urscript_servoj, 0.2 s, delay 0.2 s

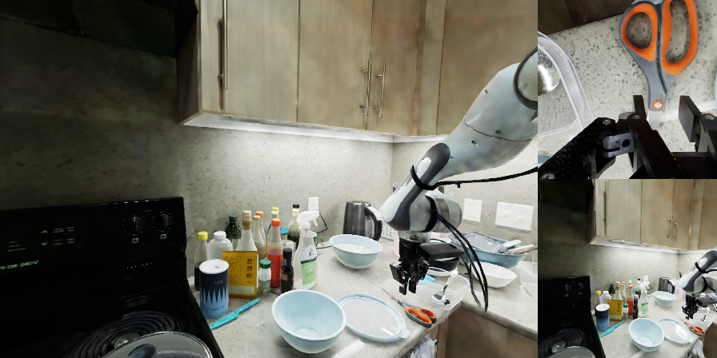R joints -11 31 -12 -115 14 145 -20, 562 -232 58, 1 1 -100, 18 98 2, 34. Camera 165 480 469, 88 -46 -9, -46 -89 2
servoj([-0.1833, 0.5371, -0.2105, -1.9997, 0.2411, 2.5339, -0.3524])
rq_move(157)

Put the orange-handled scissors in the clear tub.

servoj([-0.1558, 0.6510, -0.2193, -1.9372, 0.2775, 2.5745, -0.2479])
rq_move(158)
